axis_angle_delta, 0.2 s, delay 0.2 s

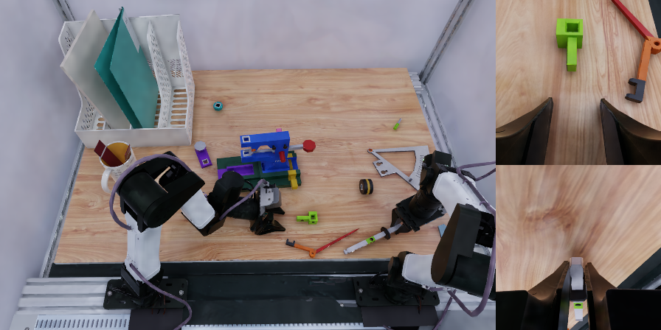R 160 -347 26, 4 -8 -100, -92 -39 0, 12. L 188 -38 19, -2 -96 -29, -100 1 4, 42. Camera -200 51 920, 53 0 -85, -1 -100 -1

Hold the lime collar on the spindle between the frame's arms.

right position: 0.0 0.0 0.0; gripper: 0.0
left position: 0.5 -0.9 1.2; rotation: -0.75 -0.63 -0.18 2.8; gripper: 4.2
